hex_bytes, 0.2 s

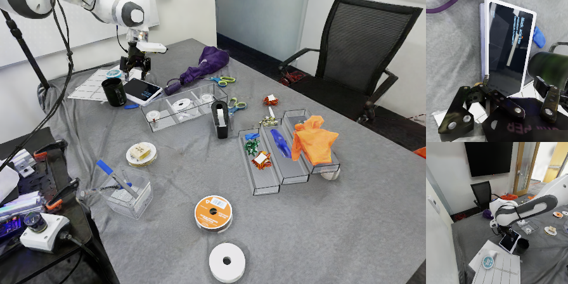R -382 557 1032, -23 92 -30, -56 -38 -74, 88. Camera 613, -3 68 73, 100 5 0

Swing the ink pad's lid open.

7FF804801800800800000
